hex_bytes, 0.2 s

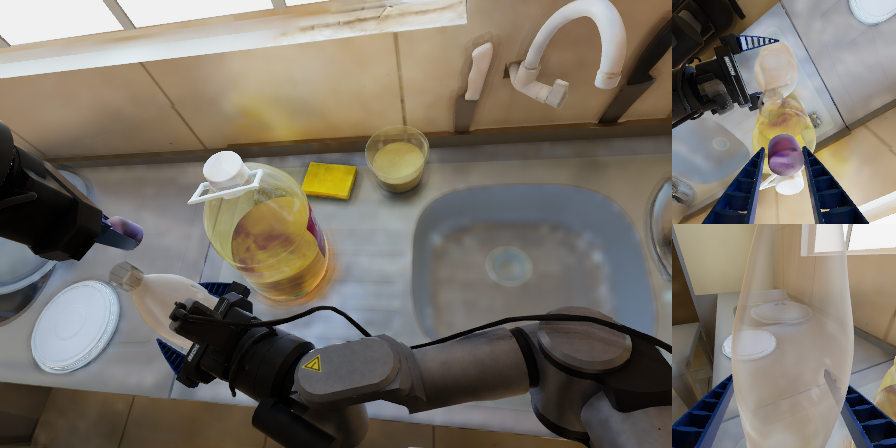R -351 536 172, -88 17 44, 44 0 90, 86. L -313 330 203, -1 99 14, -78 -9 62, 37. Camera 706, -19 86 48, 98 21 0

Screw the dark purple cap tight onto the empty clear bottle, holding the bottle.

8008008008008008002B981C81E7EB7C282279FFFF
